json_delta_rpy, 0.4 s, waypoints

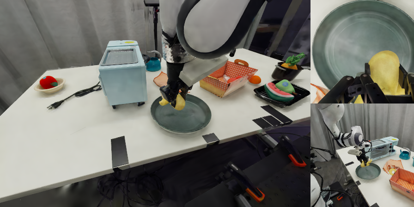R 441 170 104, 5 -12 -99, -20 97 -13, 43. Camera 133 389 387, 73 -30 -62, -40 -92 -3

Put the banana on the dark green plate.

{"arm": {"position": {"x": -8.2, "y": 1.9, "z": -1.2}, "rotation": {"roll": 0.3, "pitch": 0.0, "yaw": -1.2}, "grip": 0.03}}
